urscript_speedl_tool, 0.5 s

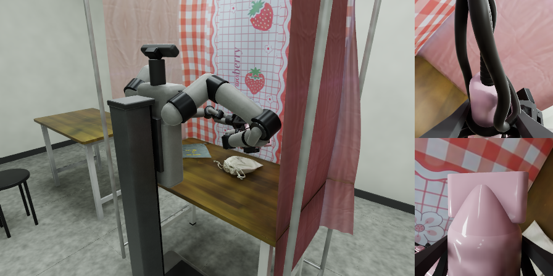R 254 446 1175, 66 25 71, 11 90 -42, 66. L 223 385 1278, 80 -2 -60, -42 -74 -53, 35. Camera 651, 0 34 94, 100 0 0

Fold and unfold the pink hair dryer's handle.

speedl(in_tool([0.021, -0.033, 0.024, 0.14, -0.25, -0.45]), a=5) # right
rq_move(185) # right
speedl(in_tool([0.003, -0.001, 0.008, 0.00, -0.18, 0.00]), a=5) # left
rq_move(255) # left
